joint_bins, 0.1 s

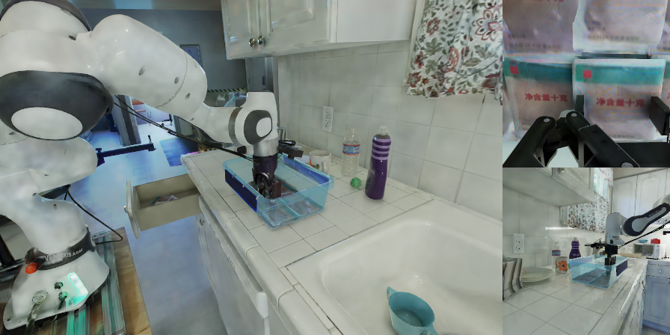R joints -81 47 74 -121 -56 123 -150, 553 -114 26, 2 1 -100, -9 -100 -1, 65. Camera 156 -695 438, 47 79 -38, 84 -53 -7

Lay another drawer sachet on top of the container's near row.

128 128 128 128 128 128 128 225
